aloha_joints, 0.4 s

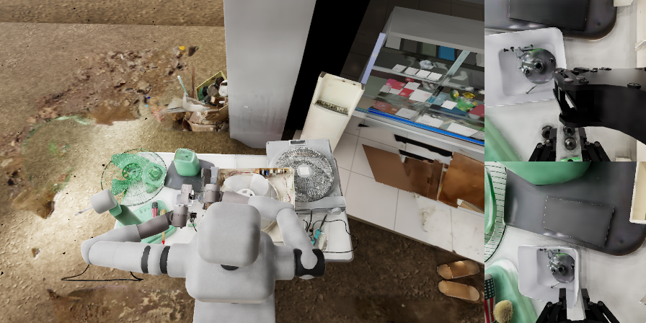R joints 51 -3 -84 -70 123 10 -52, 381 228 51, 24 49 -84, 4 -87 -50, 18. L joints -20 66 61 -127 -105 25 63, 304 238 35, 37 -1 -93, -5 -100 0, 26. Camera -157 -31 1347, 51 0 -86, 2 -100 1
[-0.344, 1.145, 1.067, -2.219, -1.834, 0.442, 1.105, 0.37, 0.883, -0.060, -1.463, -1.225, 2.150, 0.181, -0.910, 0.26]

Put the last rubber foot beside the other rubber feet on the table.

[-0.379, 1.228, 1.014, -2.324, -1.942, 0.465, 1.155, 0.37, 0.916, 0.009, -1.418, -1.403, 2.196, 0.161, -1.031, 0.26]
